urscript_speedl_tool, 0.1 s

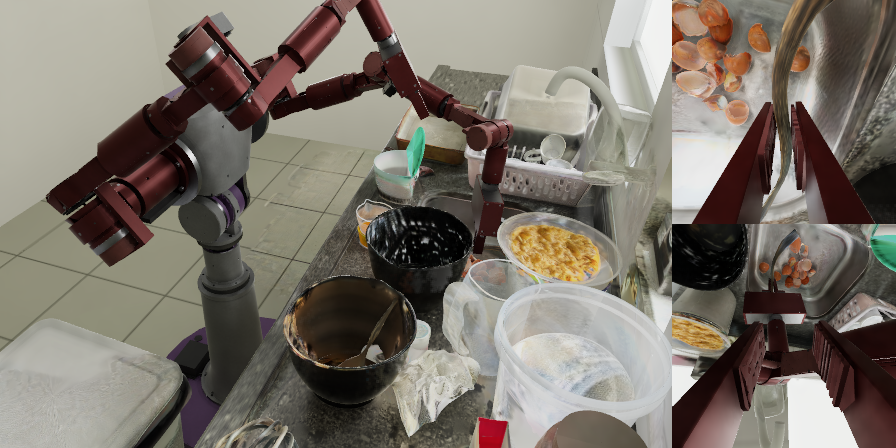R 184 450 1098, 50 87 1, -2 0 100, 31. L 347 791 1057, -5 99 -11, -12 -11 -99, 9. Camera 975, 0 56 83, 100 0 0

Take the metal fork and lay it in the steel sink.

speedl(in_tool([0.000, 0.000, 0.000, 0.00, 0.00, 0.00]), a=5) # right
rq_move(169) # right
speedl(in_tool([0.019, -0.090, 0.350, -0.03, -0.01, 0.44]), a=5) # left
rq_move(255) # left
